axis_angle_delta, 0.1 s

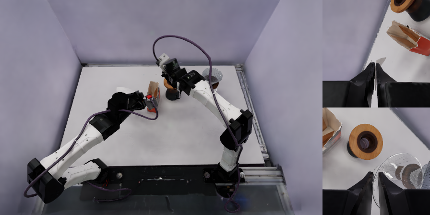R 418 -66 259, 78 10 -62, 45 -77 45, 7. L 315 114 281, 83 -49 -28, -49 -38 -78, 1. Camera -164 13 953, 51 -1 -86, -1 -100 0

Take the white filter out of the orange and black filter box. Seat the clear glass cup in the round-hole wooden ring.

right position: 0.0 0.0 -0.6; rotation: -0.49 0.74 0.46 2.1; gripper: 0.0
left gripper: 0.0
